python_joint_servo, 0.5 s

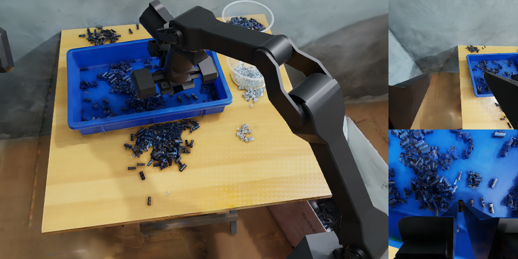R joints 34 134 114 -53 0 21, 434 -17 47, 24 17 -96, 24 -96 -11, 6. L joints 0 69 74 -43 0 0, 351 309 296, 79 -1 -62, -1 -100 0, 85. Camera -118 15 696, 56 -9 -83, -15 -99 1
right.servo_j([0.588, 2.338, 1.991, -0.926, -0.004, 0.359])
right.gripper.move(0.006)
left.servo_j([-0.001, 1.201, 1.294, -0.757, 0.009, 0.005])
left.gripper.move(0.085)

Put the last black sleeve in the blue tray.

right.servo_j([0.584, 2.347, 1.950, -0.873, -0.005, 0.352])
right.gripper.move(0.000)
